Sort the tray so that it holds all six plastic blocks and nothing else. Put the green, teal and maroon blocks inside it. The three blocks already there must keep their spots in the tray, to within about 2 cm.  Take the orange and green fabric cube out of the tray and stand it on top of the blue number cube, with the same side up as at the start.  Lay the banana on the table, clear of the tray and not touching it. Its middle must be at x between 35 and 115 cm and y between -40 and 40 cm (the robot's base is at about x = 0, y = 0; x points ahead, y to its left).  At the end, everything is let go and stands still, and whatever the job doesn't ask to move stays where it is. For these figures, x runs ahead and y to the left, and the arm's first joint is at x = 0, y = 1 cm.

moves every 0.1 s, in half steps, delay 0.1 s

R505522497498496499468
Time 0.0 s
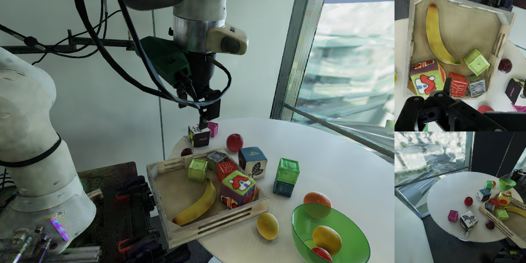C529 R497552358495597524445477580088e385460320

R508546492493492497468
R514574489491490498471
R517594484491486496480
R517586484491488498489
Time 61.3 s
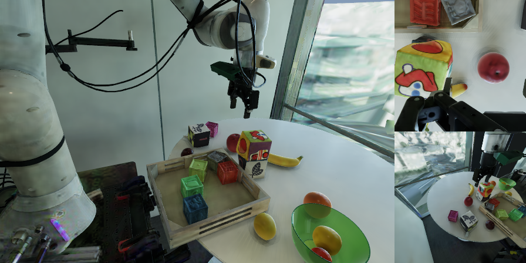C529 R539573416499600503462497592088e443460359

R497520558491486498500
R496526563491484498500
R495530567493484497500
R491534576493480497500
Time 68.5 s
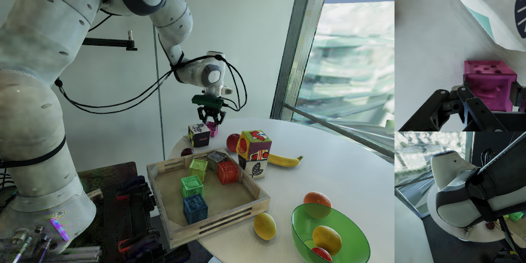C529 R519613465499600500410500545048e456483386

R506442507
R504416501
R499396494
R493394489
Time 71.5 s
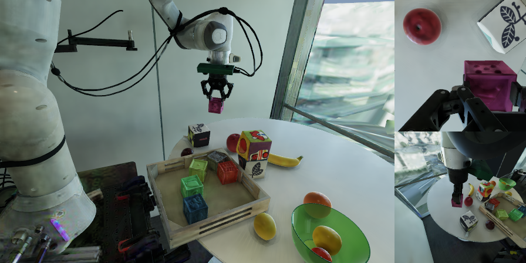C529 R522576452501600500406501534048e445466371

R493470389500478502490
R492486422500482500490
R495492425500484500490
R499496424502484500490
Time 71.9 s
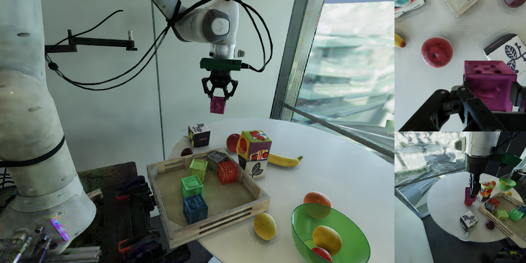C529 R522571435500600499404500526048e439460361

R505498415502482500490
R507498433503484497490
R510498430503484497490
R510500428505484497490
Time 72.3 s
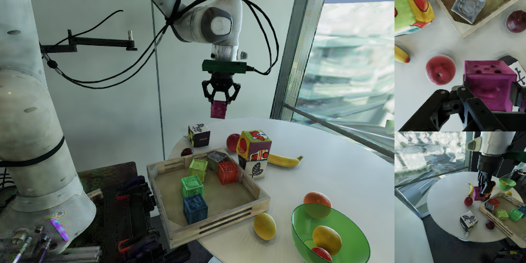C529 R522571423499600498402499521048e436457356

R510502418505482497490
R511500434505484497490
R510500430503484495490
R512500429503484495490
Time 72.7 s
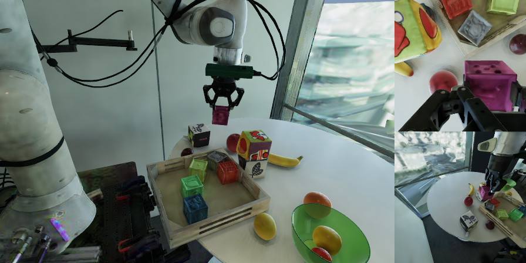C529 R522572411498600498401498515048e433455352

R512500419503482495490
R514498435503484495490
R515498431503484495490
R516498427503482495490
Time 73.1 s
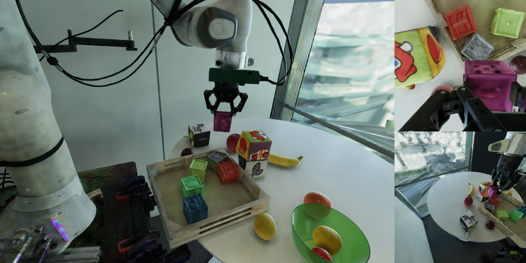C529 R522573400498600498400498510048e430454348

R517500416503480493490
R518498436503484493490
R517500432503484493490
R518500428503482493490
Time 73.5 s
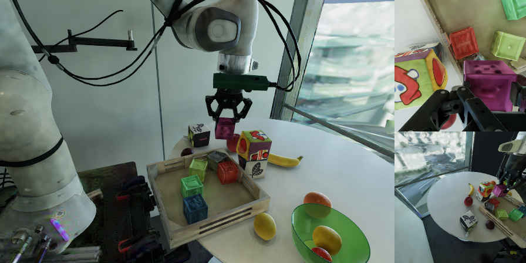C529 R523573388497600499400497504048e427453345

R519502424501480494490
R521512415501478494490
R520518411501478494490
R521520423501480494490
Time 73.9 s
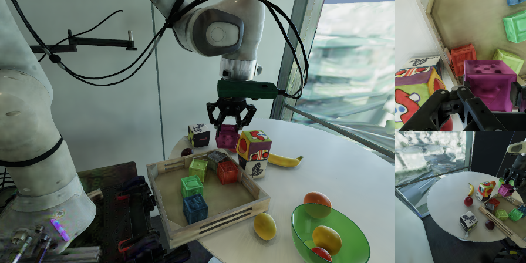C529 R523575377497600500400497497048e425453342

R520532426499478494490
R523542429498476492490
R522538444498478492490
R523552447499478494490
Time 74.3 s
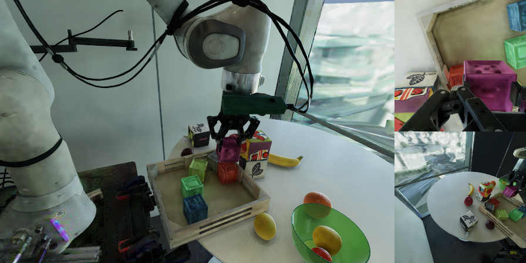C529 R523580366498600501401498489048e426453340

R526564451497476495490
R529574456497472495490
R528582461497472495490
R528584471499472496490
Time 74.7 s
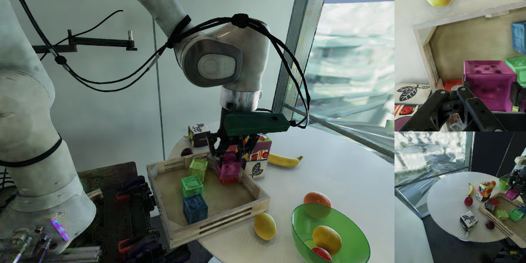C529 R523589359499600501402499480048e430454341

R528580479499472496490
R529574485499474496490
R530566489499476496490
R529548491499482496490
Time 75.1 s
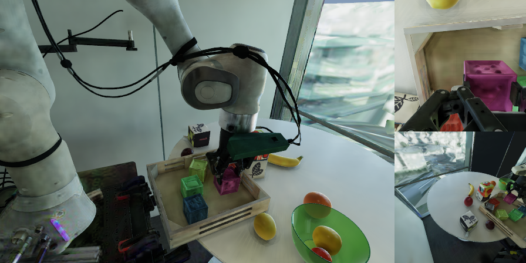C529 R523600356498600500405499469048e437456344

R528542496499488496490
R528534498499490496490
R529530499501492496490
R529528501501494496490
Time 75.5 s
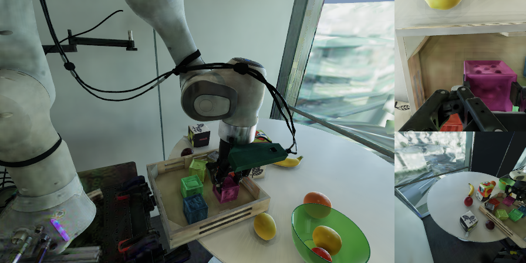C529 R523606355498600500406498466048e442458346

R529526501501494496490
R529526501499494496490
R529522501499494496490
R530522503499494496490
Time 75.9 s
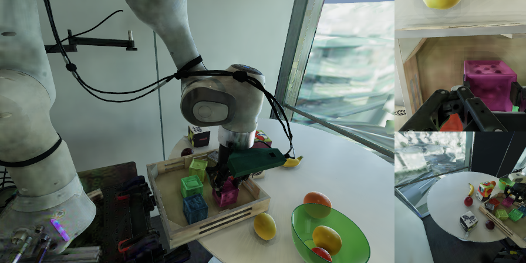C529 R523609355498600500406498466048e445459347

R531522503501494496490
R531518503501494496490
R531512501501494496490
R531508501499494496490
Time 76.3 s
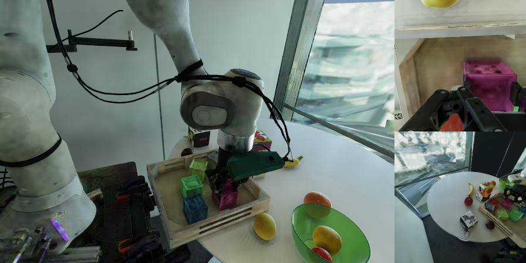C529 R523611355498600500406498466048e447460348

R531506503499492494490
R531504503499492494490
R531504503499492496490
R525506502500494498530
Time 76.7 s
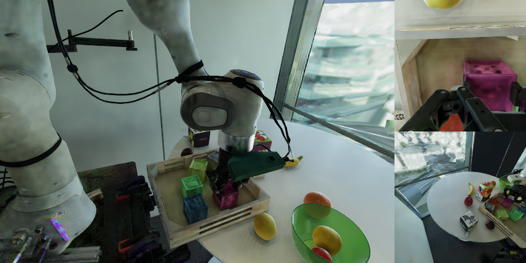C529 R524611355499600500406499465048e447460348

R518506500500496498530
R510504498500498498530
R504502499500500500522
R498500500500500500514
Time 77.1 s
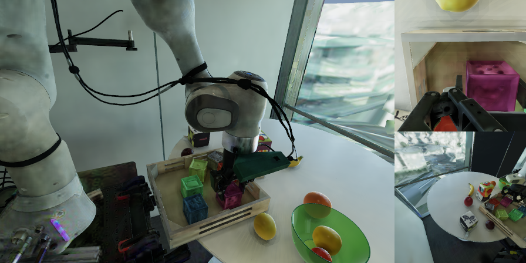C529 R527612355500600500407500463068e449461349

R498498500500500500505
R496496501
R496496501
R496496501
R496496501
R496496501
R496496501
R496496501
R496496501
R496496501
R496498501
R496498499
R496500499
R496500499
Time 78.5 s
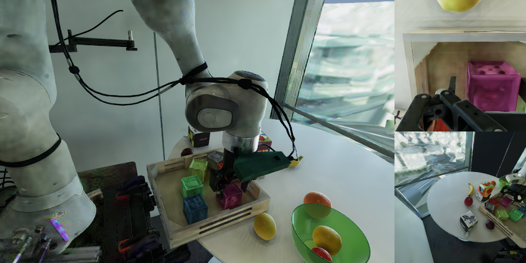C529 R527612355500600500407500463078e449461349

hold
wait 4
R496486499
R494470499
R492444500
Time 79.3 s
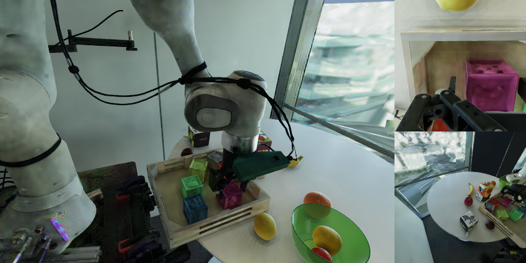C529 R526612355500600500407500462078e448460348

R493422497
R494394499500502500510
R494378499500504500510
R496374501500504500508
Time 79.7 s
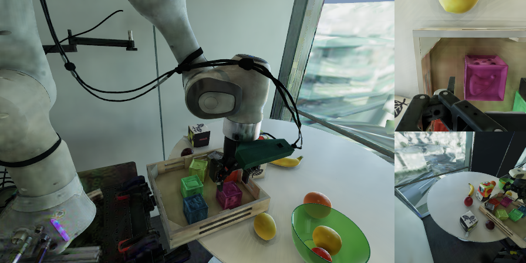C529 R526601355500600500408500461084e441457345

R501378504
R503398503
R505418503
R504452501
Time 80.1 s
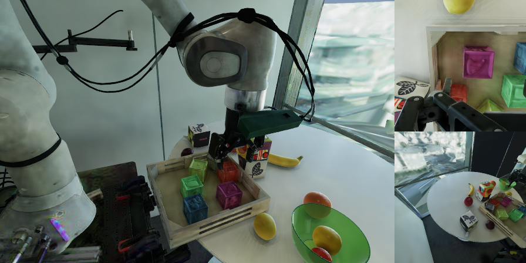C529 R526584355501600500408501462088e428453340

R506478499
R506494499
R508502498
R508502500
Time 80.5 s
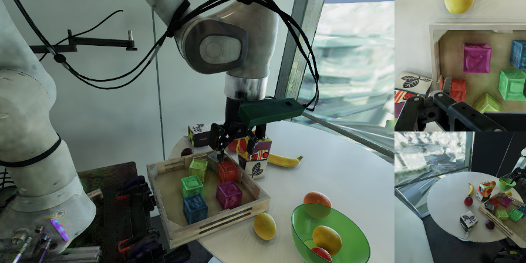C529 R526579355501600501408501462088e424453338

R508502500
R509502502
R509502502
R508504500
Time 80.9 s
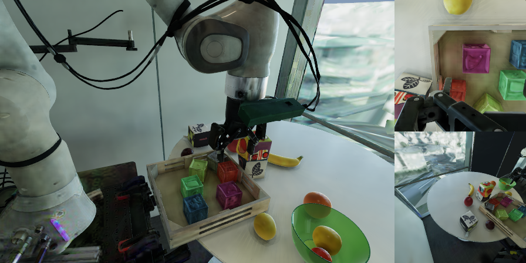C529 R526579355501600500407501463088e424453338

R506504501
R504504499
hold
hold
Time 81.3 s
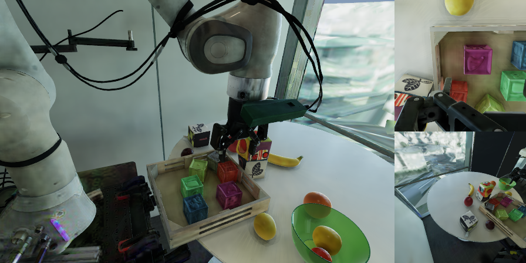C529 R527580355500600500407500463088e426453339

hold
hold
hold
hold
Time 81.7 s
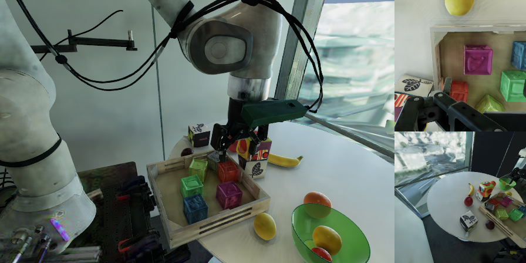C529 R527580355500600500407500463088e426453339

hold
hold
hold
hold
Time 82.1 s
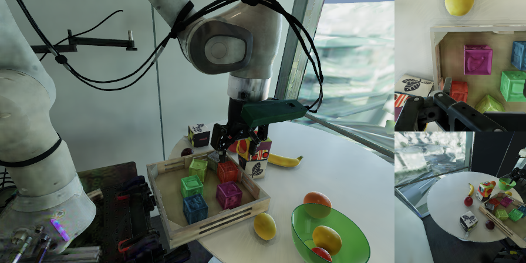C529 R527580355500600500407500463088e426453339

hold
hold
hold
hold
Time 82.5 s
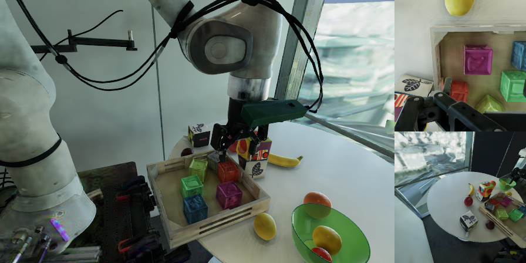C529 R527580355500600500407500463088e426453339

done
